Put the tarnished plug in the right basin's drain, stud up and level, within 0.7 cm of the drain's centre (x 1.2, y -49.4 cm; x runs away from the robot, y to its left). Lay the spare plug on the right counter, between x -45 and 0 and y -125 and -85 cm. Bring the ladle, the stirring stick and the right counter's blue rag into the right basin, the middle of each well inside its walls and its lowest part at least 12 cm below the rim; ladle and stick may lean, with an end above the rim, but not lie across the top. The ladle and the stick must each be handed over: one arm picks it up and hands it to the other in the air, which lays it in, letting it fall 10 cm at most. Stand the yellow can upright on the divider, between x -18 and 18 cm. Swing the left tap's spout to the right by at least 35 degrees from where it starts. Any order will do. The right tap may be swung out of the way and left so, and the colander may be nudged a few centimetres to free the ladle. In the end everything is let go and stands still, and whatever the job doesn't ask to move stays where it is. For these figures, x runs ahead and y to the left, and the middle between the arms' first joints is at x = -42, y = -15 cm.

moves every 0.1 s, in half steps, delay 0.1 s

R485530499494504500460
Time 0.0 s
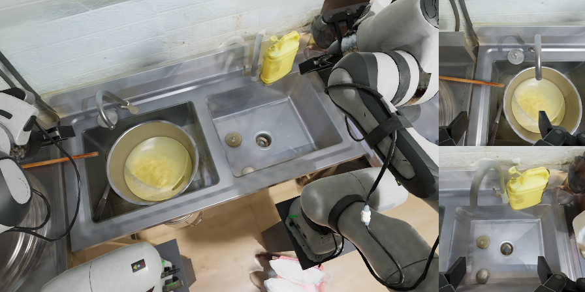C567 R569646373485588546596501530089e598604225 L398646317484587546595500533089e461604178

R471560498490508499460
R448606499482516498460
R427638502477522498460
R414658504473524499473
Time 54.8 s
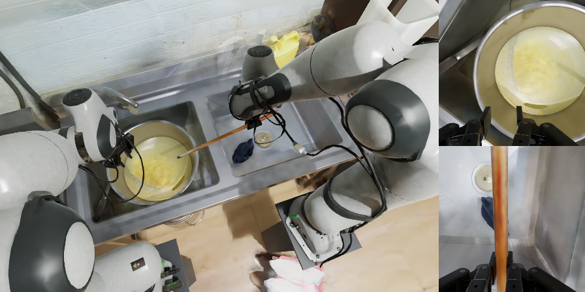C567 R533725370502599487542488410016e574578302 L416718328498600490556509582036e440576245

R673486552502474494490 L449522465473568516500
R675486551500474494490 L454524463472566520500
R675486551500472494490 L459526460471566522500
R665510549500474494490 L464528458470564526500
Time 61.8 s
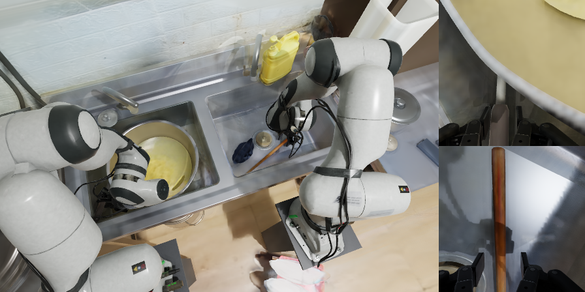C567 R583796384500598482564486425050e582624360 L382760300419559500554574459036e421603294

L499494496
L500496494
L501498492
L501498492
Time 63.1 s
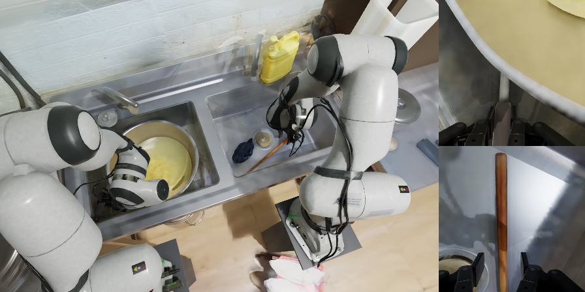C567 R582789385500599483564487424050e582618356 L382759300419558500553574459023e422601293

R432298459499510504500 L495452507486492480477
R427298449500514506500 L492426512478488471490
R424306444500518506500 L485402514474488465490
R422312443500522506500 L479390512473488463490
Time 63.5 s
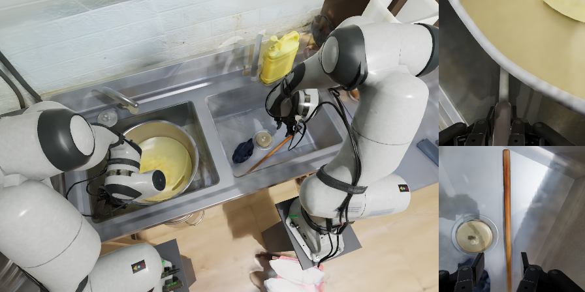C567 R573763382495599484562491422050e580596338 L383755301424565493561567457023e422596286

R421316447500522506500 L478386507475488464490
R417320454499520508500 L478388507476488464490
R411320458497518509500 L480392510476488464490
R402324464491516514500 L471400522482482460490
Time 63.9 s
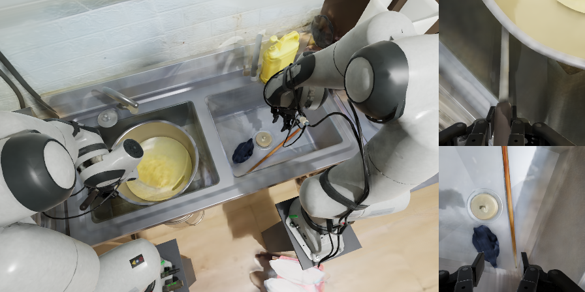C567 R562737376489598485556494418050e579581313 L381739303439576476576547455023e426583268

R396328470486516516500 L459406532485474457490
R388334480480512521500 L444410544487470453490
R381338490478510522500 L433414551487466453490
R375342501472508524500 L430416554487464451490
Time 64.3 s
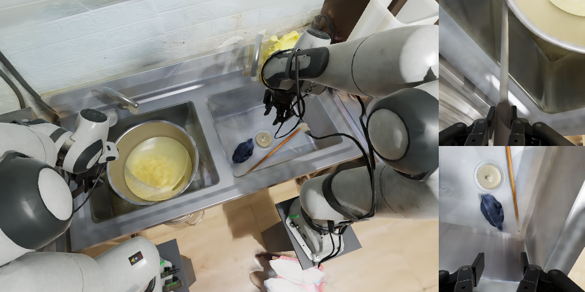C567 R548712370479596480553494415050e580576291 L378725306462585463590525464023e430579256

R371346506468506525500 L430418554486464450490
R366354508465504526500 L436416543488464456490
R363360509465502526500 L441420536491466459490
R356398507469500523500 L450420527493470466490
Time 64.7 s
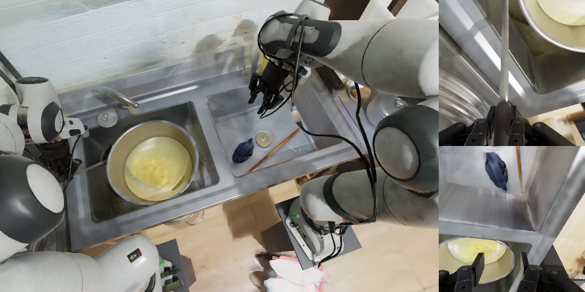C567 R530690369464588468553491416050e580576287 L371709310489588454598502482023e427579256

R347434506470498519500 L459414520495474471490
R357480503475498512500 L476404515495490483490
R370510503478496507500 L488394511498502495490
R413516506483498500500 L502384507499512504490
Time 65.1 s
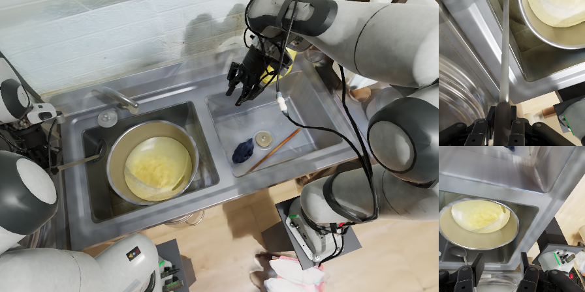C567 R510679367454579459556490418050e579576292 L368695311504588452599491493023e425579256

R449512514488502498500 L515372501500518511490
R472502520491504495500 L528364499501526515490
R482494521493506495500 L536360500502534520490
R483492517495506496500 L566376510505544523490
